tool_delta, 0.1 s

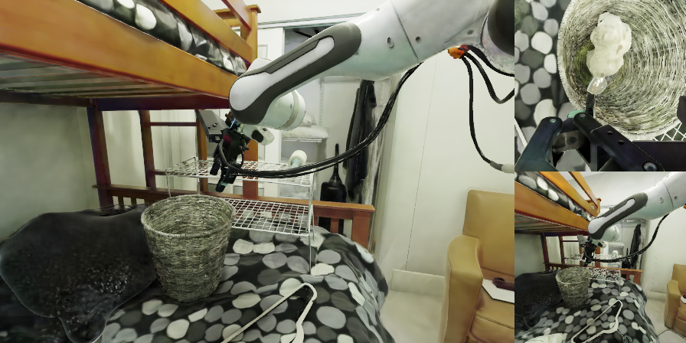R -116 171 686, -43 88 19, -34 -36 87, 79. Camera 547, 0 20 98, 100 -1 0

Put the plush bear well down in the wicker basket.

R501503501500500500501
